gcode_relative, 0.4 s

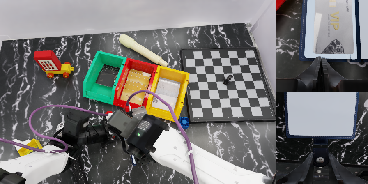R 205 -38 88, 9 -3 -100, 21 -98 5, 20. L 303 35 21, 18 -89 -42, -98 -20 1, 0. Camera 133 -8 753, 40 -2 -91, -7 -100 -1

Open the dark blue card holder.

T1 G91 G1 X-5.1 Y-0.6 Z-3.9 A0.2 B-0.9 C0.0 S7.9
T2 G91 G1 X0.2 Y-1.3 Z-0.2 A0.0 B-0.2 C0.0 S0.0
